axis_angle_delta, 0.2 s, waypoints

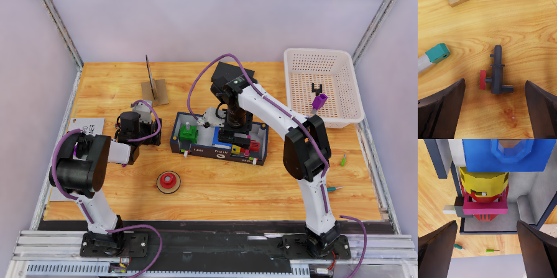R 335 -100 106, -1 -4 -100, 99 -15 0, 73. L 407 243 26, 82 -17 -55, -21 -98 0, 73. Camera -171 17 974, 50 1 -87, 1 -100 0

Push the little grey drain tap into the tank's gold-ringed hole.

right position: 0.0 0.0 0.0; gripper: 7.3
left position: -0.2 0.0 -0.2; rotation: 0.13 0.96 -0.25 0.7; gripper: 7.4
